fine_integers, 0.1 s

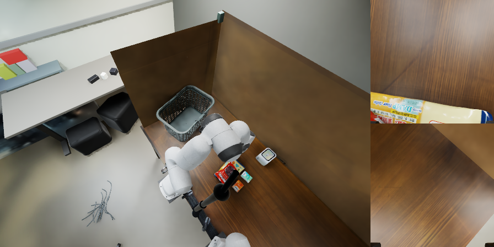R 246 -537 422, 0 0 -100, -75 -66 0, 78. L 427 164 74, -36 -8 -93, 91 18 -37, 78. Camera -80 52 1201, 29 43 -85, 83 -56 0
24619,-53695,42176,28604,-12930,-46,7800,42742,16428,7384,-18273,-22238,4304,7775

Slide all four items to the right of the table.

24603,-53693,42183,28603,-12928,-36,7800,40351,19659,6654,-19609,-22414,2745,7796
